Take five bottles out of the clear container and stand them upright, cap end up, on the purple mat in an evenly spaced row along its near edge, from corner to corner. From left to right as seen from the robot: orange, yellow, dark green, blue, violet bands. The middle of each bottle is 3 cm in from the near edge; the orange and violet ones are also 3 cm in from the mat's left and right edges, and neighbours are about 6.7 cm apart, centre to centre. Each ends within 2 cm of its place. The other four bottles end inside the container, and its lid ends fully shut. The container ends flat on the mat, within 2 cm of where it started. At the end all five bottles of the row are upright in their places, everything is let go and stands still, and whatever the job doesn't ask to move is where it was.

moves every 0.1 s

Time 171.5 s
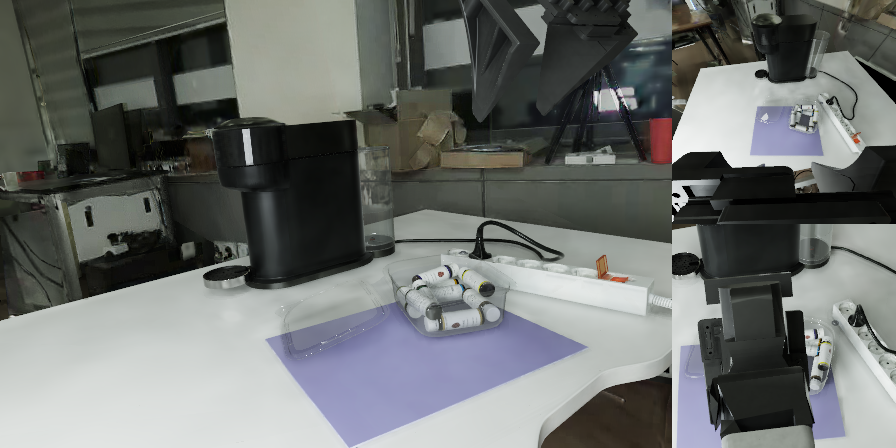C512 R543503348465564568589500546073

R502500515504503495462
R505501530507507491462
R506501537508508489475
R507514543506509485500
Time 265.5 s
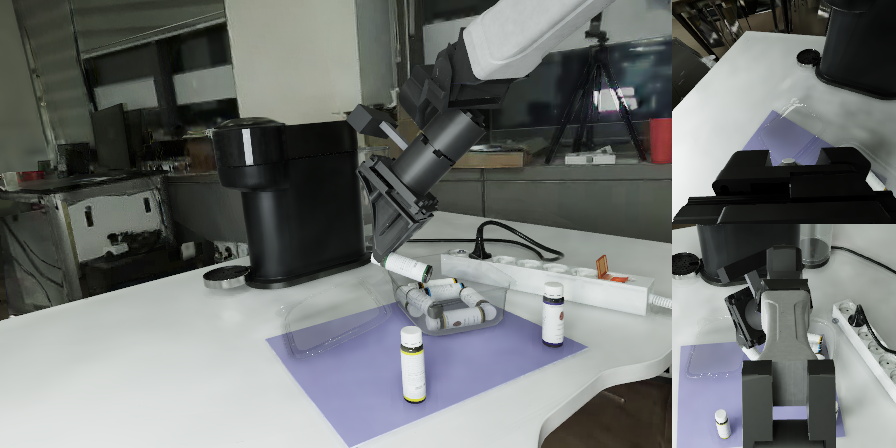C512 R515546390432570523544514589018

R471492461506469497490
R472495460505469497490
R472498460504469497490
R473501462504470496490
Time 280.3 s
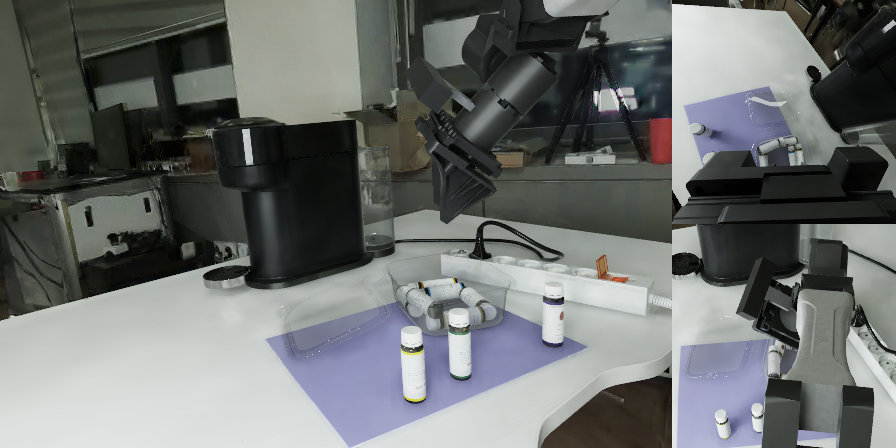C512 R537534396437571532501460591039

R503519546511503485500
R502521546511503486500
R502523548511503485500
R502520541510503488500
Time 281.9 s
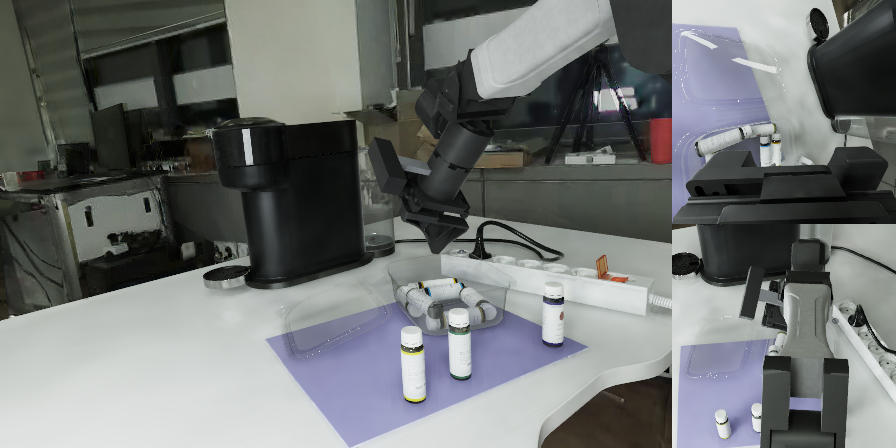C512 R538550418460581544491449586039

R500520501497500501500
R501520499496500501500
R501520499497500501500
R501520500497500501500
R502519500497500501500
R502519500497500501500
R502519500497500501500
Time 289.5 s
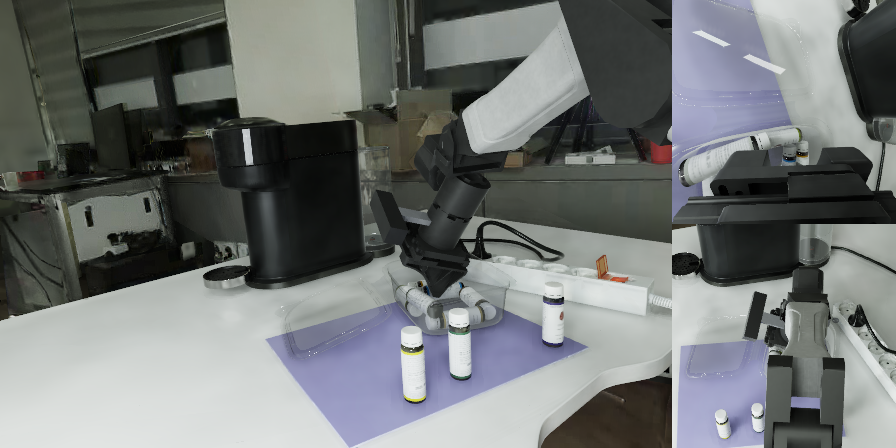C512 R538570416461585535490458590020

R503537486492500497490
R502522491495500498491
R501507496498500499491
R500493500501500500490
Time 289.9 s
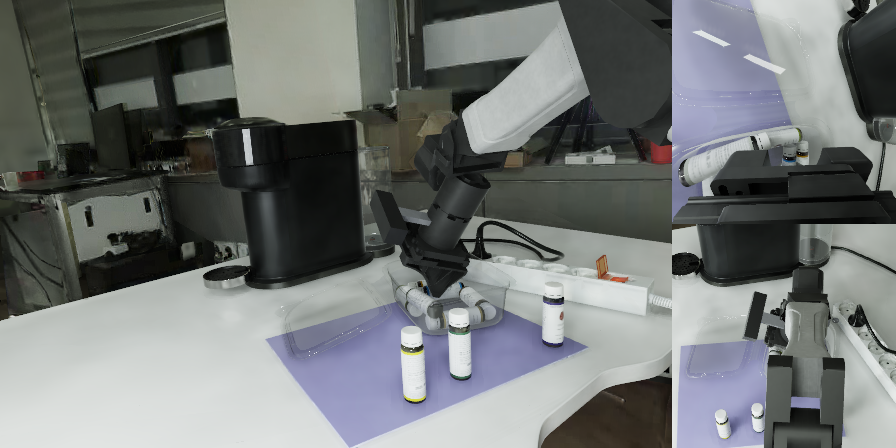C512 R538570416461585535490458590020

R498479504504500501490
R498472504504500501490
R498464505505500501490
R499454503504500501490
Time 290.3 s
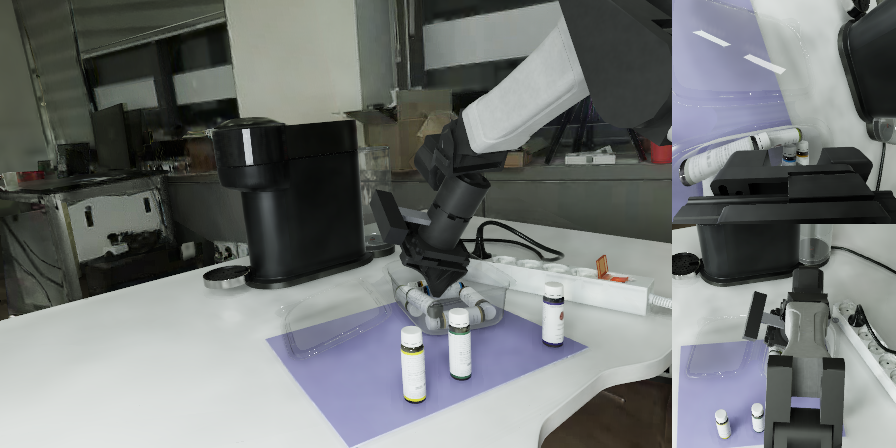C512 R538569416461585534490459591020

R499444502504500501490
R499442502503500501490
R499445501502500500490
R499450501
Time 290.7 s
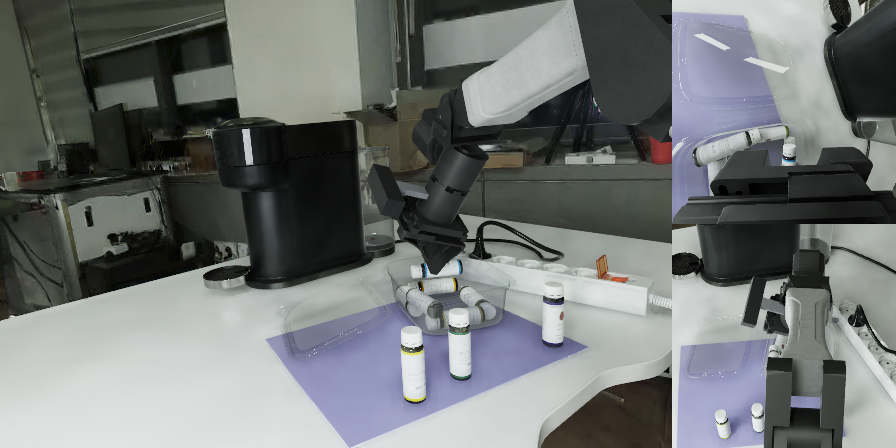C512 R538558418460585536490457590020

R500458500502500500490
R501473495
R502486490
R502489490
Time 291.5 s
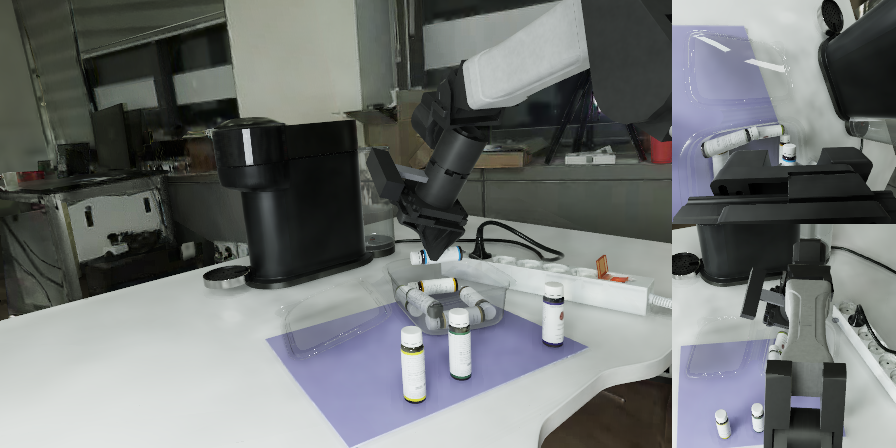C512 R538555417461585535490458590020

R500479497
R500481498
R500487499
R500497499
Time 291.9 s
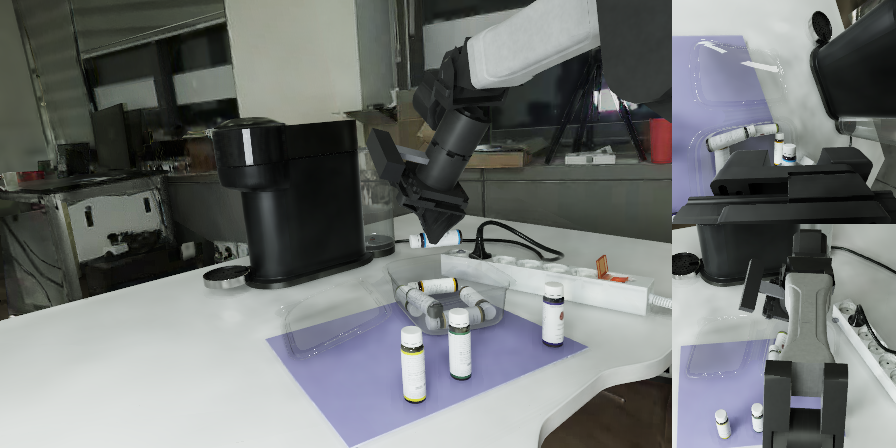C512 R538548417460583538490455589020

R500506498
R500509498497500499490
R500509498
R500508500
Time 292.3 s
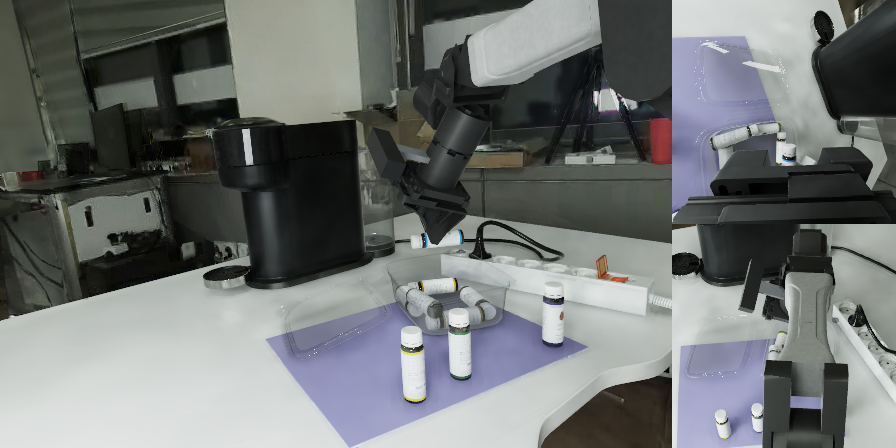C512 R538548416460584536490457590020

R499506502
R499506504
R500508503
R500510501
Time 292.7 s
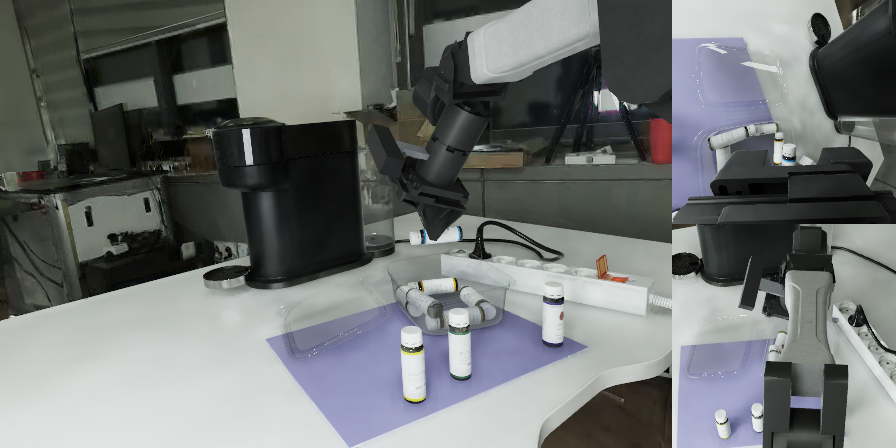C512 R538547417460584537490456589020

R500510499
R500507499
R501503500
hold
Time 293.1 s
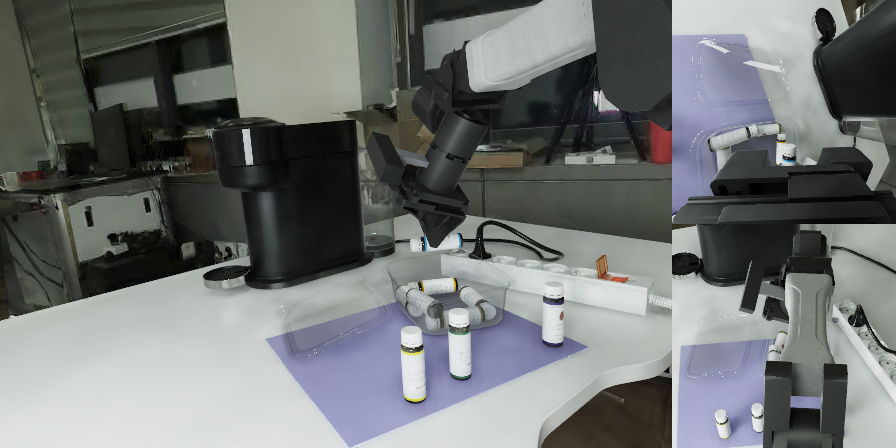C512 R538549417460584536490457590020

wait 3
R492492490500499499490
R483486479499498499490
R480481472499498499490
R472474465499496499490
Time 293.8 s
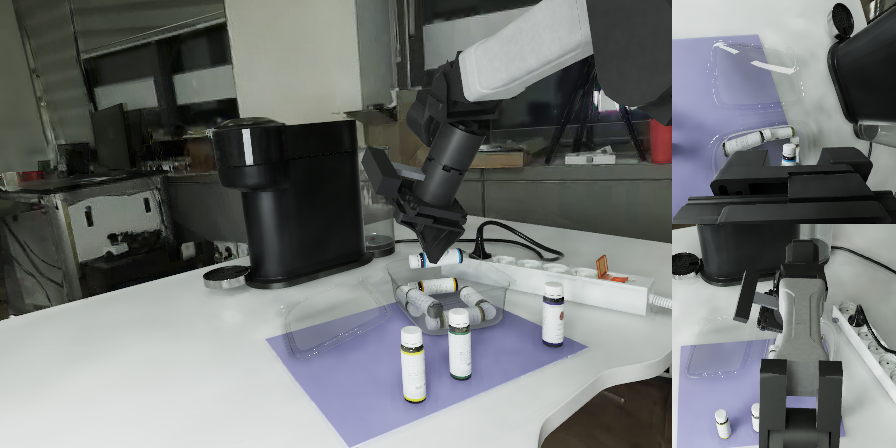C512 R535554410461588529487464592020

R469465465500495500490
R473462467501496501490
R477469465499496500490
R480477461497496500490
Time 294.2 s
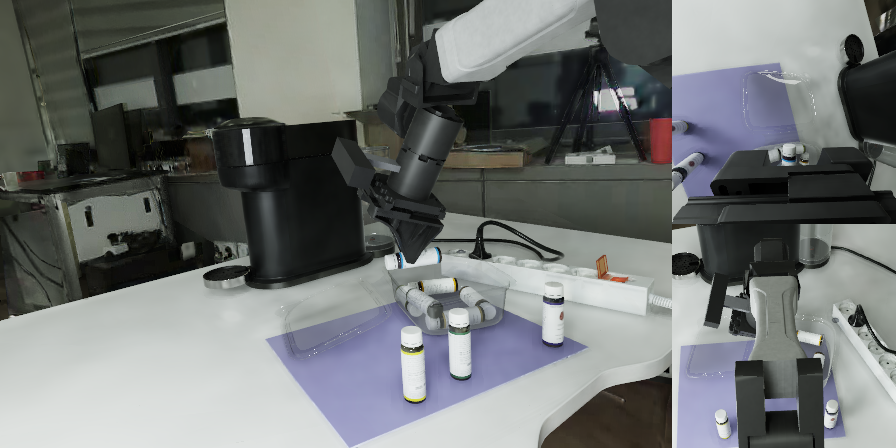C512 R526550400460589524481467592020

R480481460496496500490
R478482457495496499490
R477480457496496499490
R478478459497496500490
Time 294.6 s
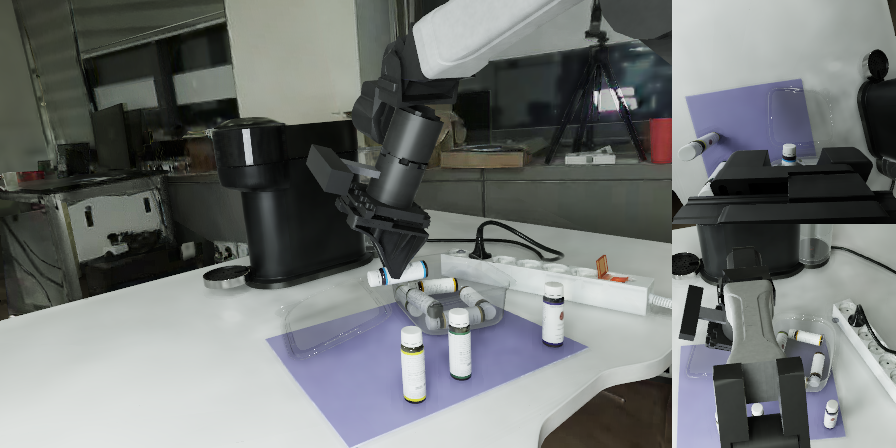C512 R520551390461591515475474593020

R478478458496496500490
R479479458496496500490
R480481460496496499490
R481486457495496499490
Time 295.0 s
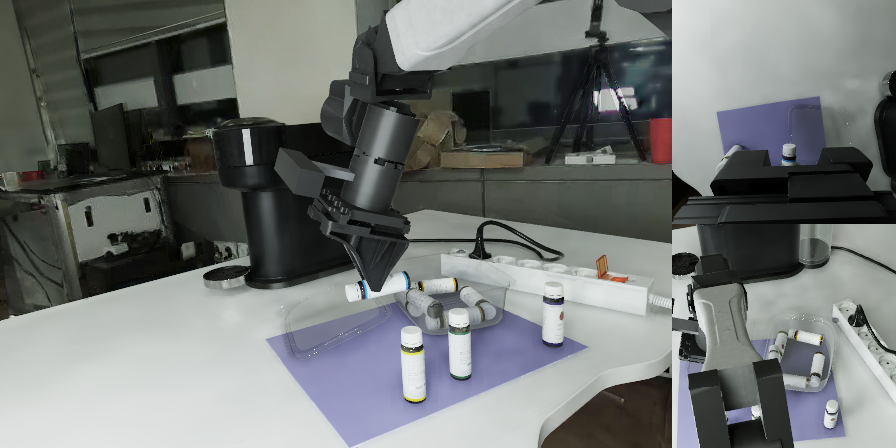C512 R511551377463593507468481593020

R480490456494496498490
R482492456493496498490
R479494459494496499490
R477498460494495500490
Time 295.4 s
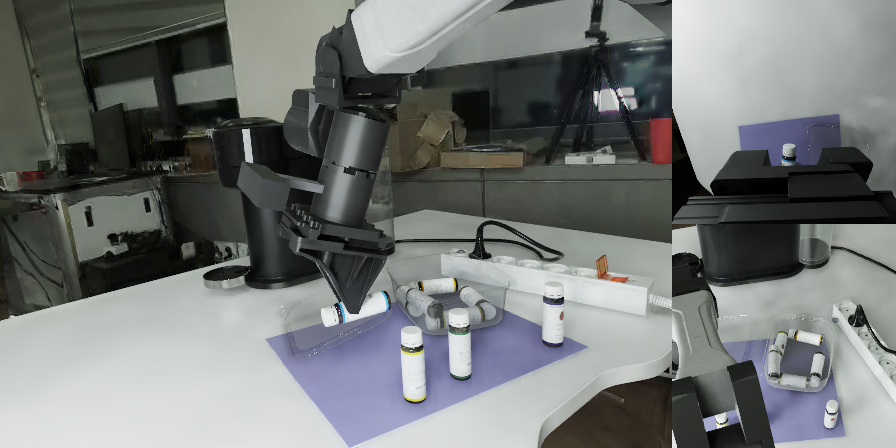C512 R504552365466594499462488592020

R481499467495496501490
R483508471495495501490
R484518475495494502490
R485529476494494501490
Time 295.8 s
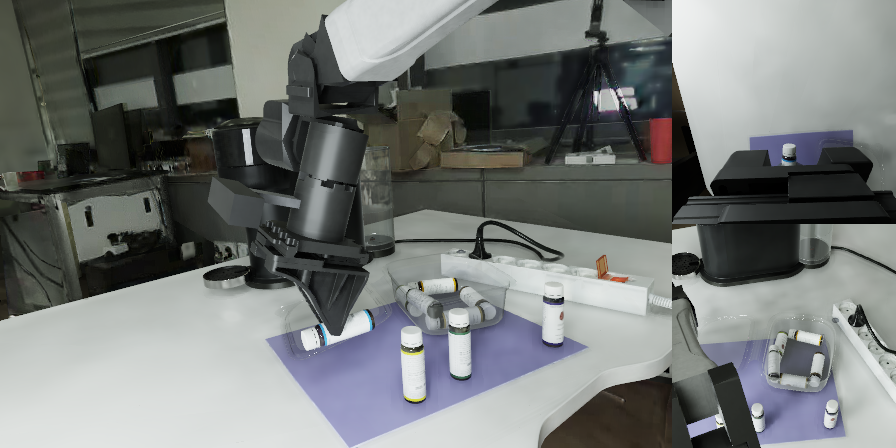C512 R499555358468594493457492590020

R484538478494493501490
R486542482494494501490
R491543485494495501490
R496535491495497501490
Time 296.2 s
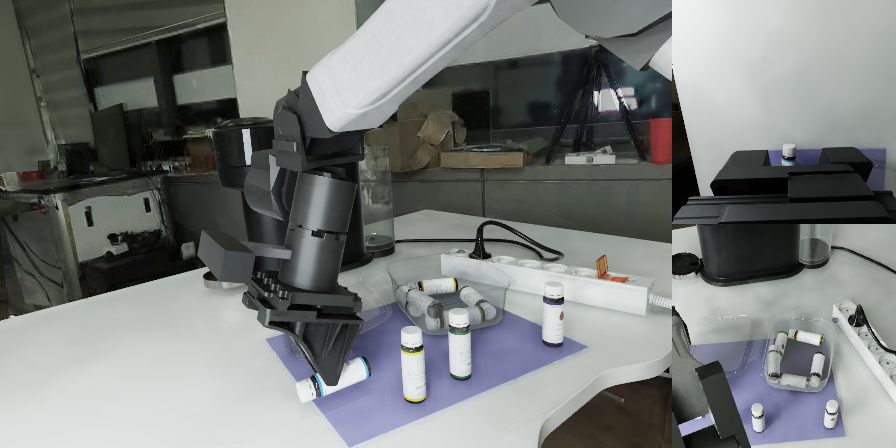C512 R498567353471595486454499589020

R498528495497498502490
R497521496498498503490
R498520496498498503490
R500519493497498501490
R503519490496498500490
R501512492497498502490
R499504494498498503490
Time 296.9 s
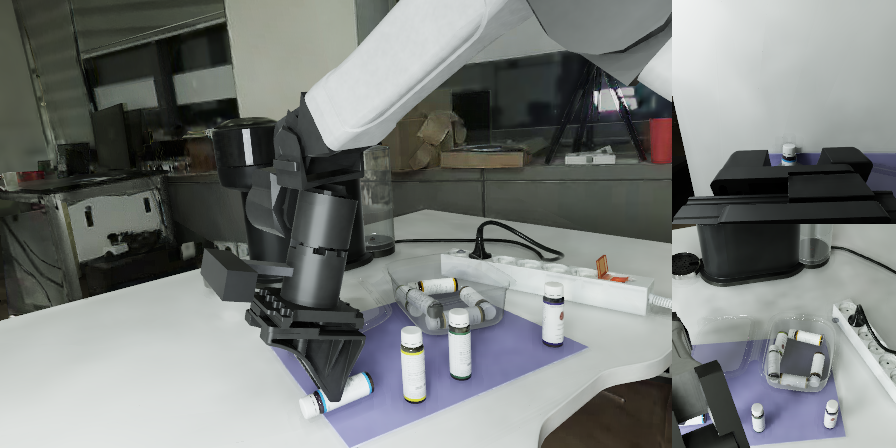C512 R498570353472595485454500589020

R499504494498498503523
R498505493498498503523
R499505493498498503519
R497503495499498503500
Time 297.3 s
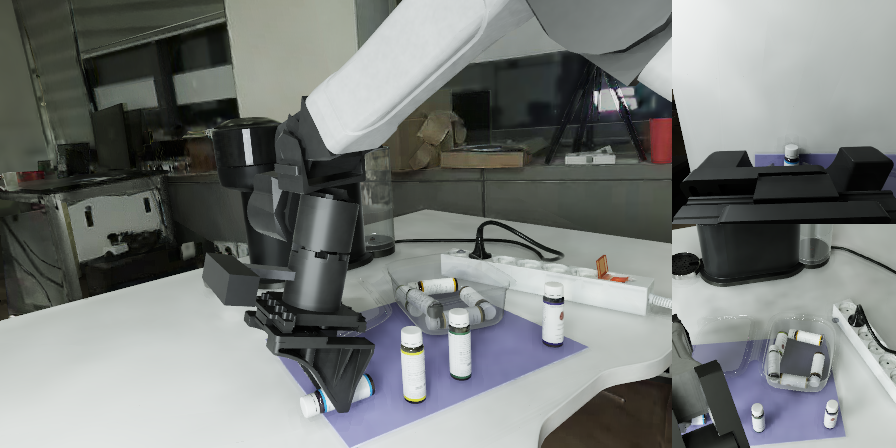C512 R499571352473595484454502589043

R496501496499498503500
R496501497500498504500
R498498500505499496500
R499493504510501489500
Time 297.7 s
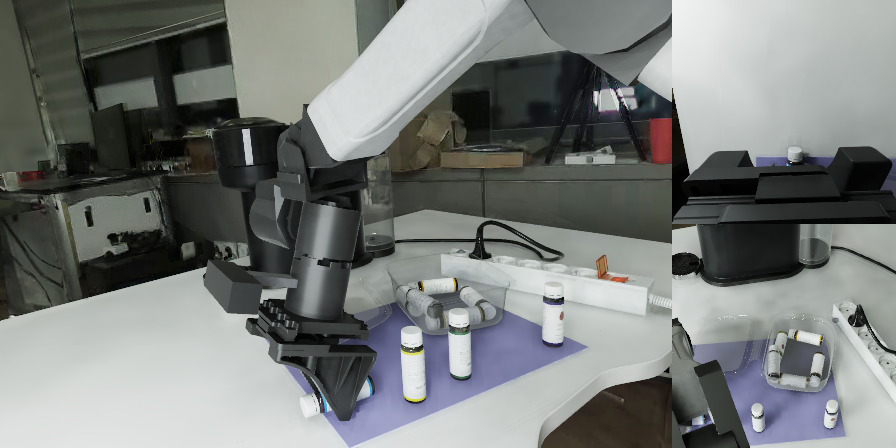C512 R499572351473595484453502588043

R500489508514501483500
R502489507515502479500
R509496504514503476500
R517503502512505472500
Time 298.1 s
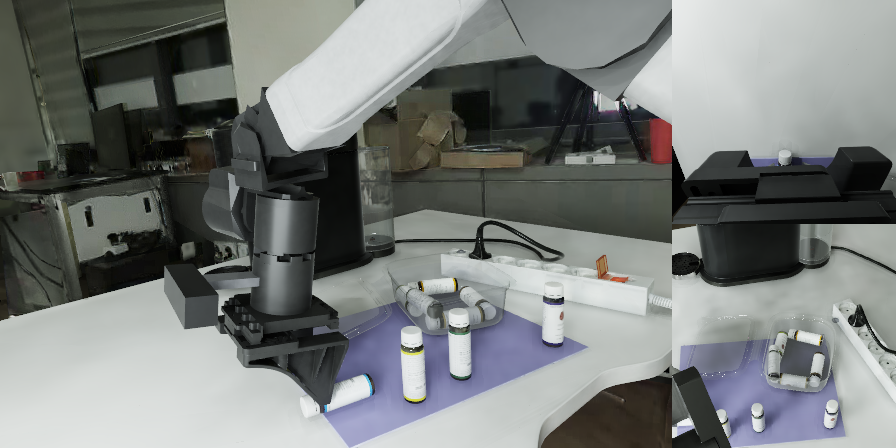C512 R494568353482598496451495587043

R521505501512505471500
R520502502513505472500
R519499500512504473500
R515497500512503475500
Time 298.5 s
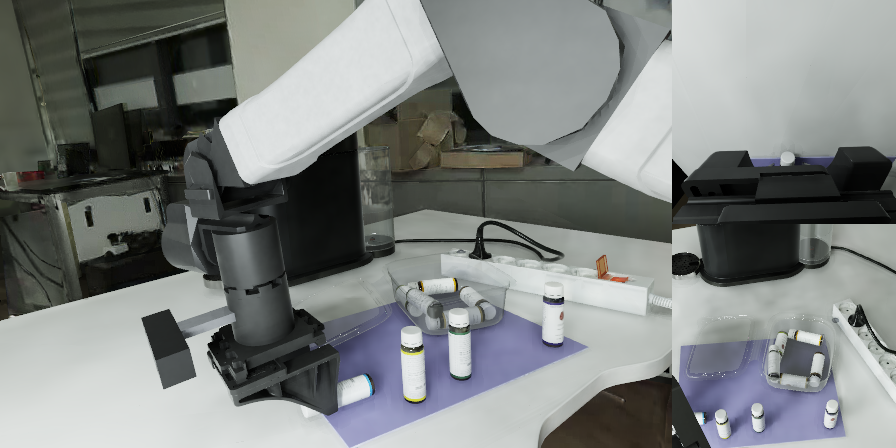C512 R496571353506600507451497587043

R512498500510503480500
R511498499507503484500
R514499499504503488500
R515500500502502491500
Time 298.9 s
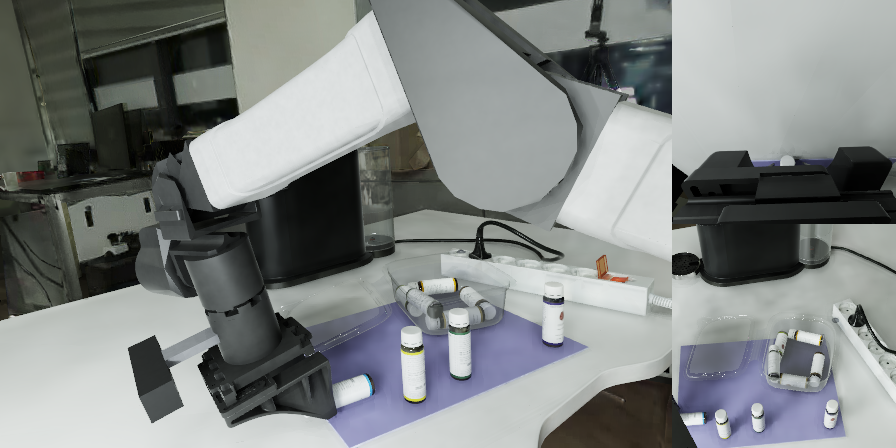C512 R496572353516598512451497587043

R517501499500502492500
R516502499500502493500
R514501499500502493500
R512501498500501494500
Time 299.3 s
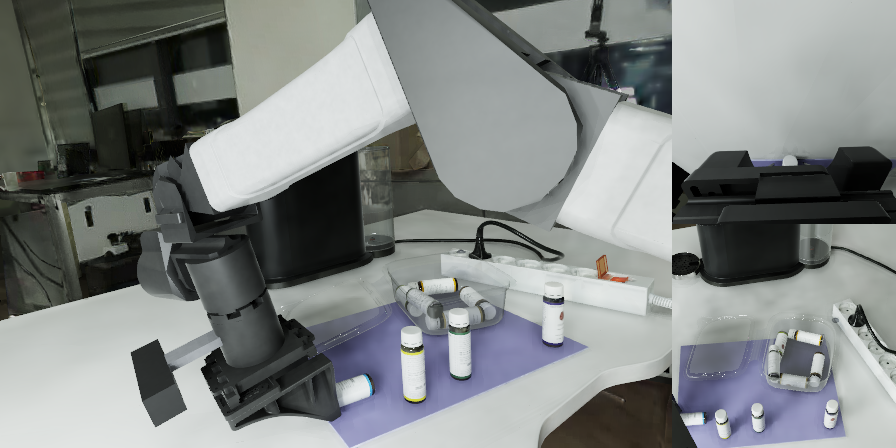C512 R497572352517598511451499587043

R511500499501501494500
R510500499501501495500
R510500499501501495500
R509500499501501495500
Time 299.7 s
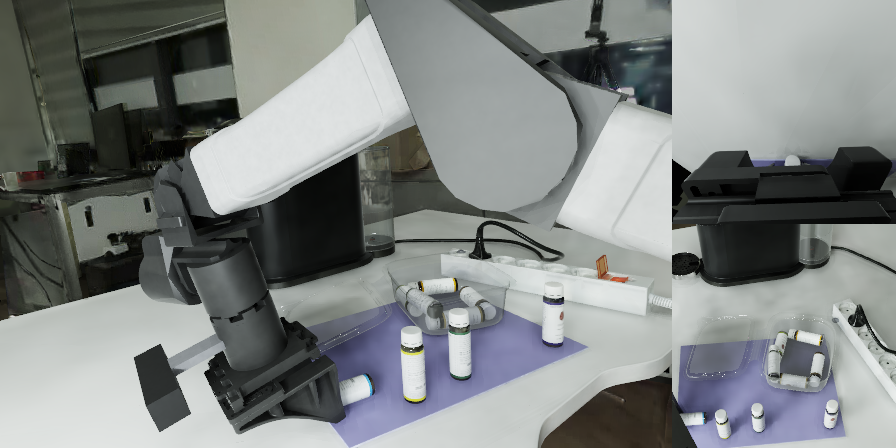C512 R498573352520597511451500587043

R506499500501501496500
R504499501
hold
hold
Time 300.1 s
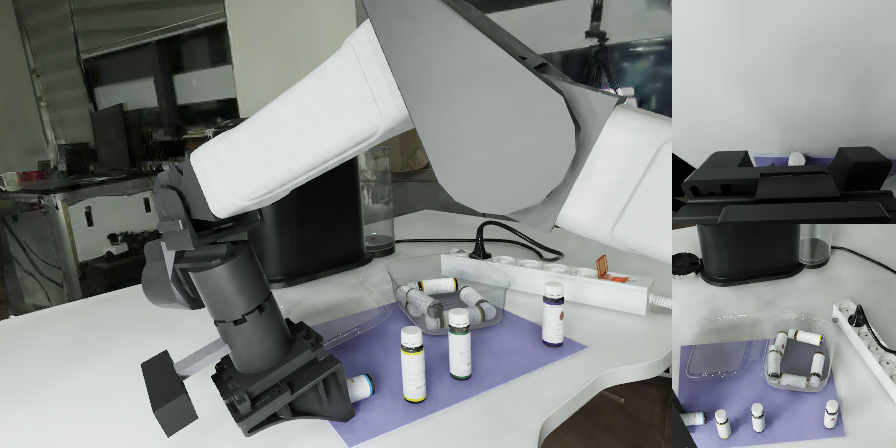C512 R500573352524597511451502587043

R497499502
R496498502
R497499501
hold
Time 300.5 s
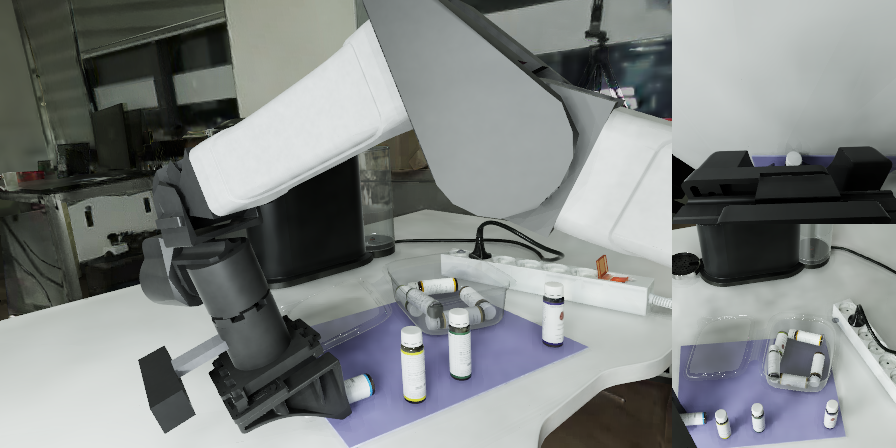C512 R499572352523597512452501588043

hold
hold
R500501499500500501467
R500501499500500501467
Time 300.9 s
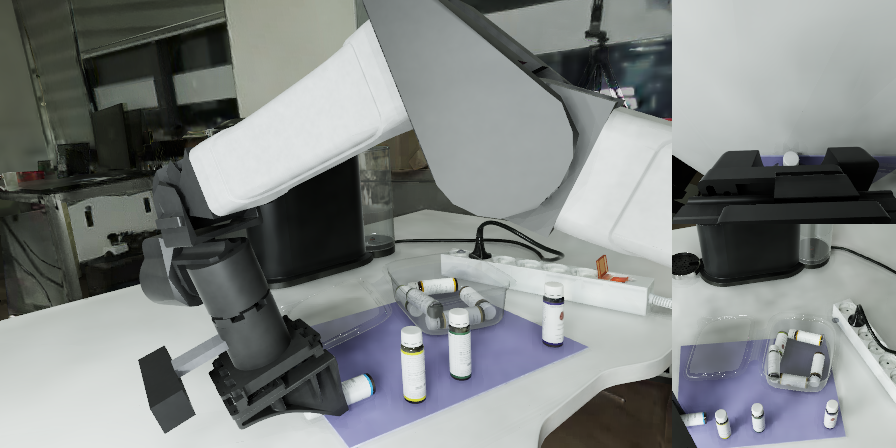C512 R500572352523597512452501588025

R500501499500500500480
R500501499499500501490
R500501499500500501490
R500501499500500500490
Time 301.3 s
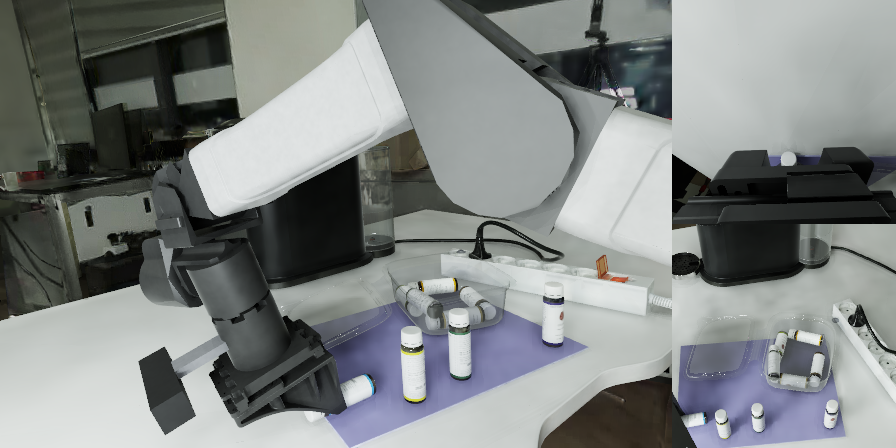C512 R500572352523597512452501588021

R493487501502504508490
R485472502504508515490
R482459501505511520490
R479445501506513524490
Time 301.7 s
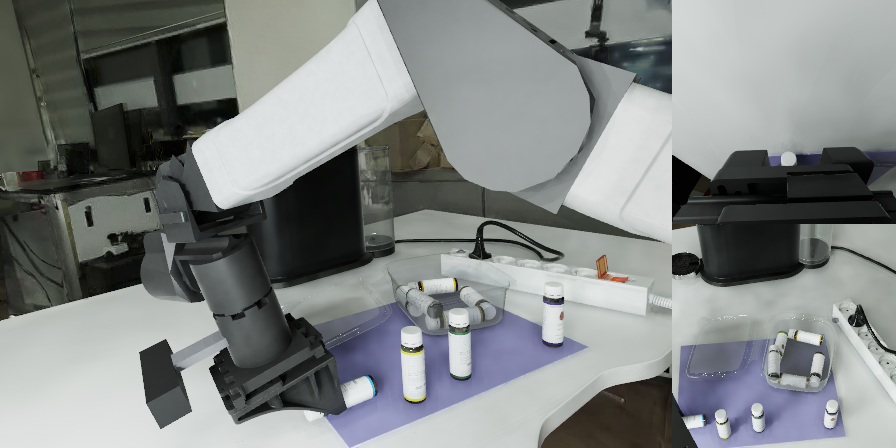C512 R499570351519597512457497590020

R477434504507514528490
R478430506508514529490
R485434508507514530490
R493440508506514529490
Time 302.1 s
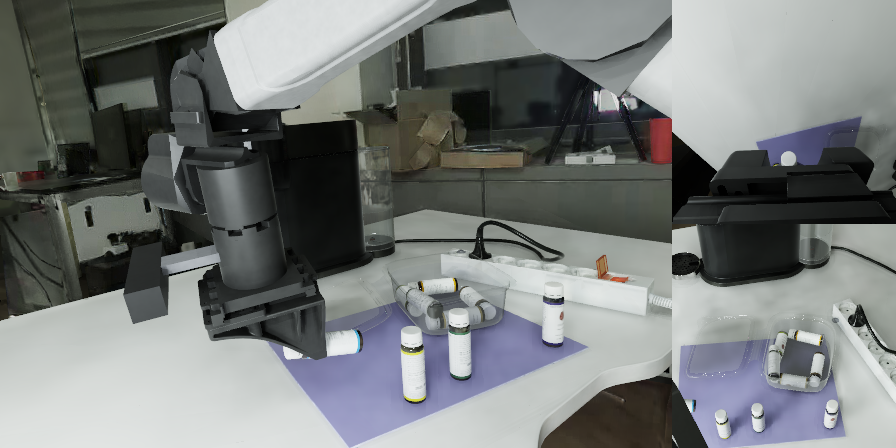C512 R497554351500598517471483594020

R501445509505514529490
R504445511506514530490
R505443513507514531490
R504441514508513532490
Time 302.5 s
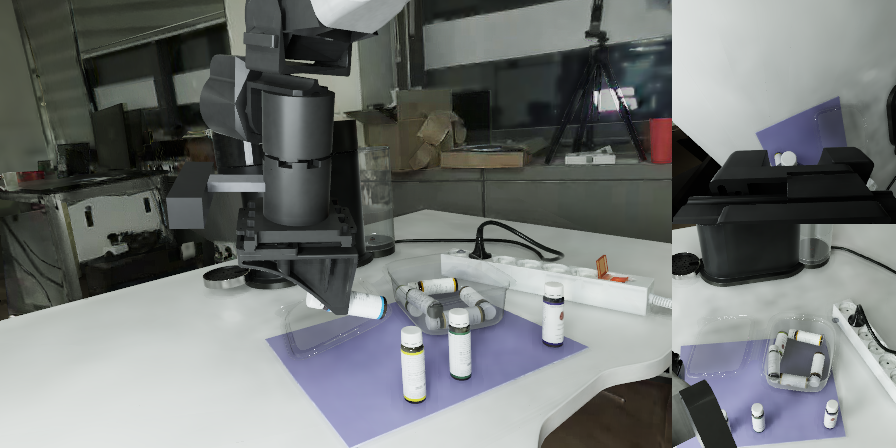C512 R503545352485597521488477597020

R505444516509512532490
R508449516509512532490
R514459518509511532490
R518465519509511531490
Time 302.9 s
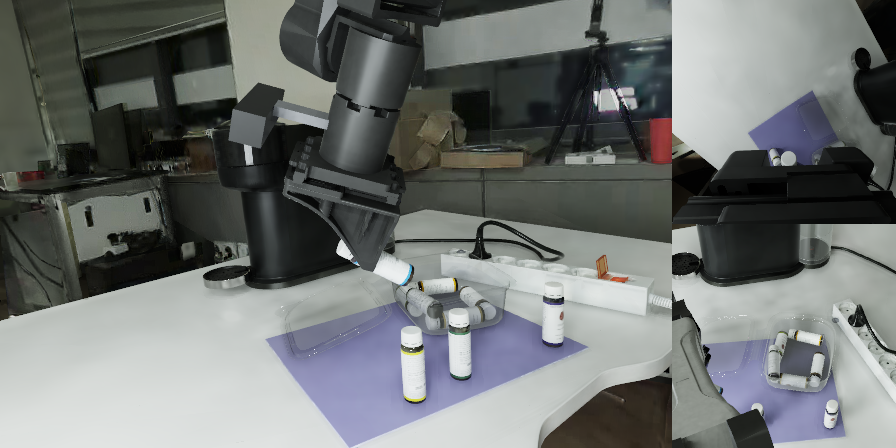C512 R512535356465589531511471595020

R521469521510511531490
R521469522511510531490
R521468523512510532490
R521467524513509531490
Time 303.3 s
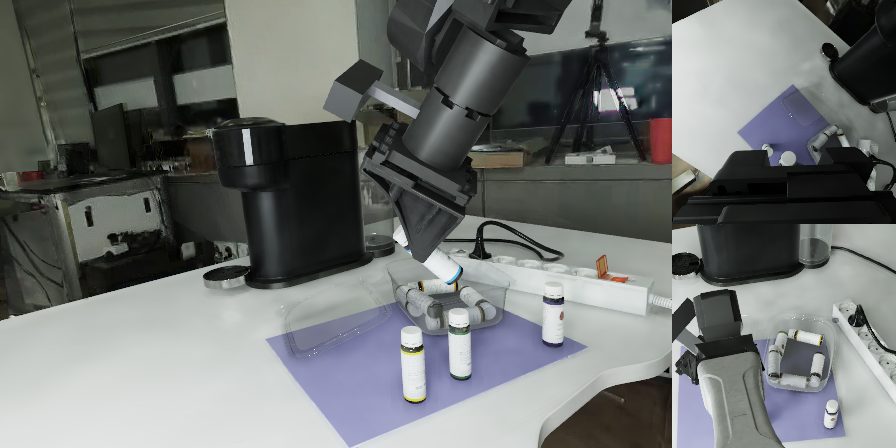C512 R525536360453578540533473591020

R521466525514509531490
R521466525515509531490
R517478524514508529490
R512489523513508527490
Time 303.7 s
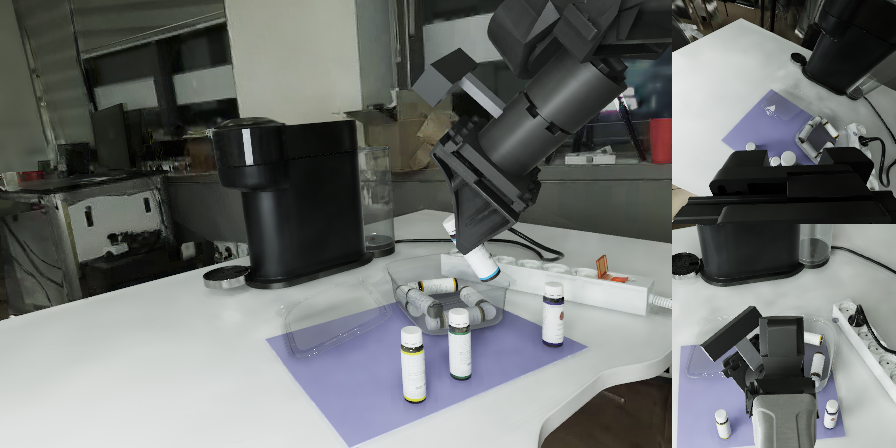C512 R537537365444564553552478582020

R504492520512505522490
R504495519513505523490
R506498522514507524490
R504497519513505520490
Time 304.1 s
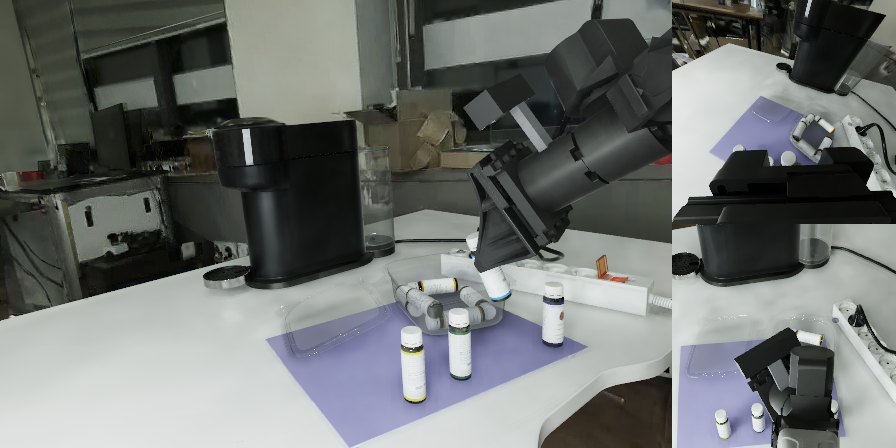C512 R543544367440551562564484575020

R506503519512506520490
R507502520514506521490
R506496519513505518490
R507500516512507517490
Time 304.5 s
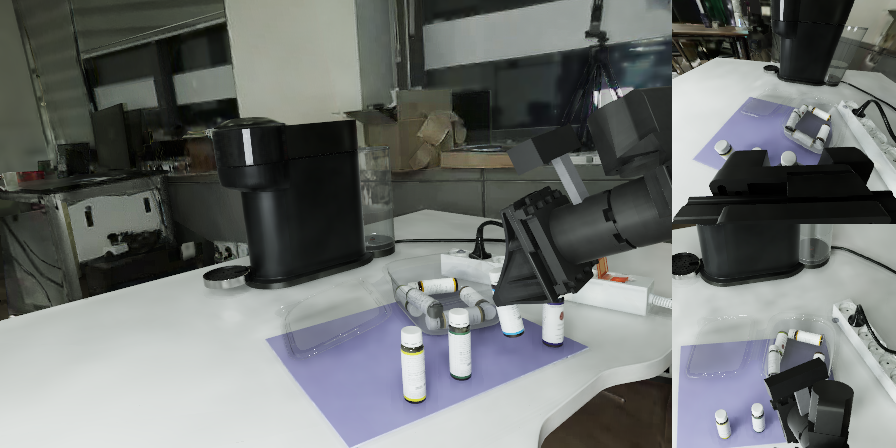C512 R548554369441541569574493567020

R504498516514508518490
R503504513512507516490
R503508509508506513490
R500492511510503509490
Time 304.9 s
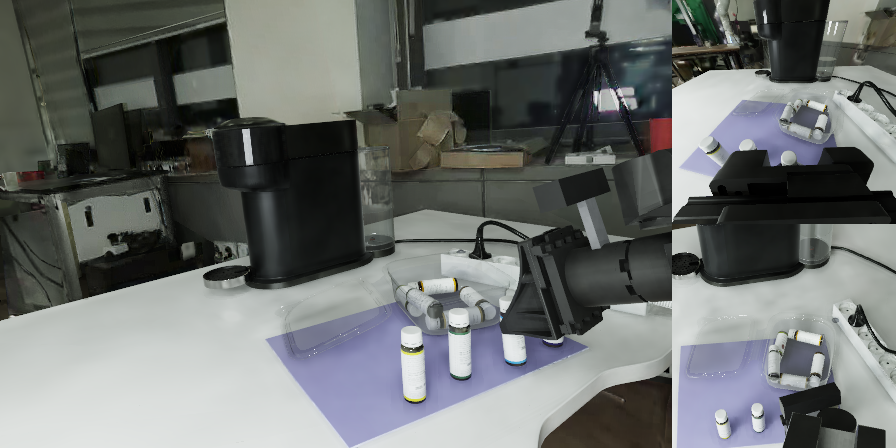C512 R549562369442532575579501561020

R497490510509500505490
R498497506506499502490
R498498505505498501490
R498501503503498501490
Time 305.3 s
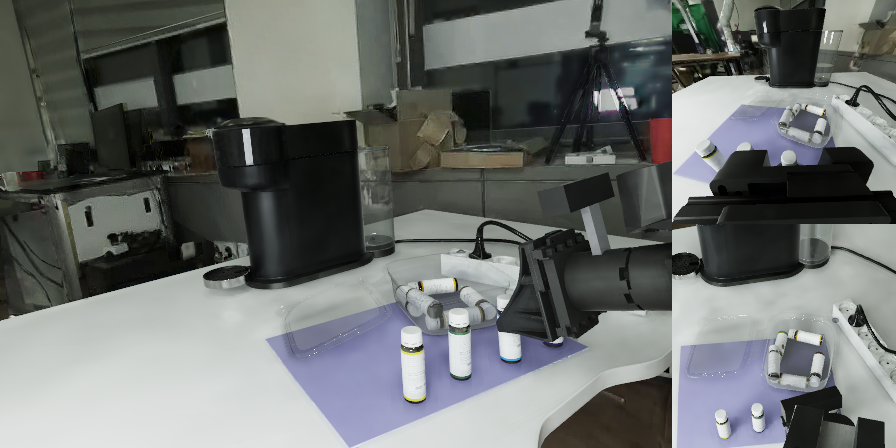C512 R549562371442528577580500560020

R499505501
R499507498499498500490
R500510496497498500490
R500511495496498499490
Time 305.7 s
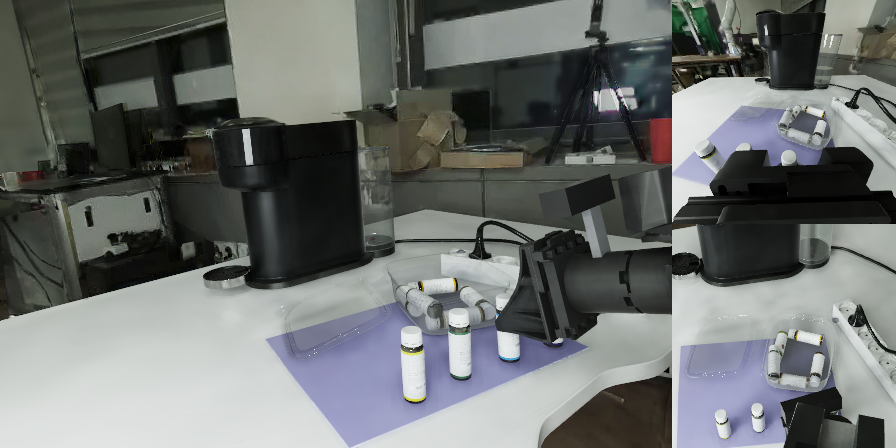C512 R549562371441526577579500561020

R499506497497498499490
R499501498498498500490
R499501498
R499502498
R499502498
R499502498
R499502498
R499502498
R499502498
R499502498
R499502499
R499502499
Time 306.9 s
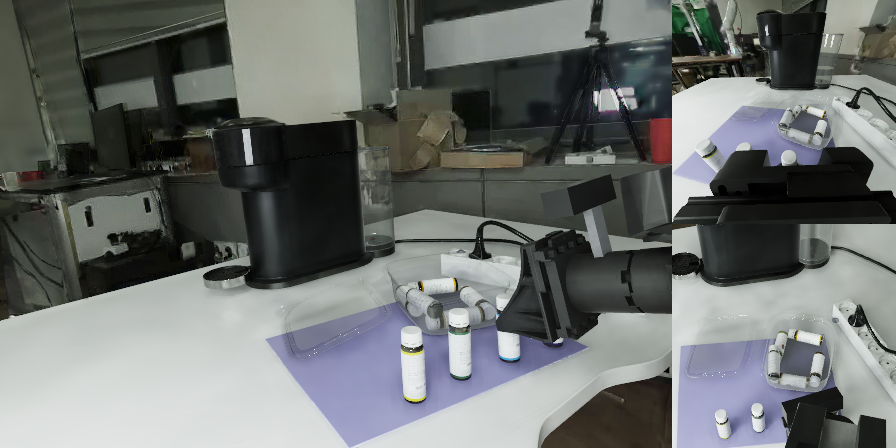C512 R549562371441526576579500561020

R499502498
R499502498
R499501498
R499502498
